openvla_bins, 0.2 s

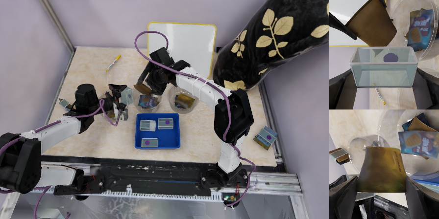R -86 -103 844, -48 -1 88, 75 52 41, 68. L -174 -64 843, 81 -29 51, -2 86 51, 74. Camera 864, 0 -49 -87

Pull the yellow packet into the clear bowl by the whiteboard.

130 130 147 129 134 119 190 142 140 121 125 116 154 98
